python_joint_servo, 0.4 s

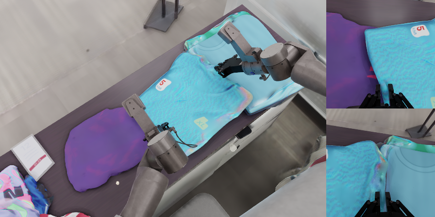R joints 1 61 -23 -82 54 26 5, 463 -439 68, 62 10 -78, 16 -99 0, 10. L joints -29 -2 68 -74 -83 18 60, 413 -135 54, 50 -27 -83, -8 -96 26, 15. Camera 125 59 943, 34 -26 -90, -61 -79 0
right.servo_j([0.014, 1.060, -0.406, -1.436, 0.945, 0.457, 0.080])
right.gripper.move(0.010)
left.servo_j([-0.500, -0.043, 1.184, -1.288, -1.445, 0.320, 1.042])
left.gripper.move(0.015)

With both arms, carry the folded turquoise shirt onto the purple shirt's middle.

right.servo_j([-0.054, 1.128, -0.307, -1.639, 1.069, 0.552, -0.057])
right.gripper.move(0.000)
left.servo_j([-0.541, 0.051, 1.144, -1.515, -1.542, 0.396, 1.166])
left.gripper.move(0.000)
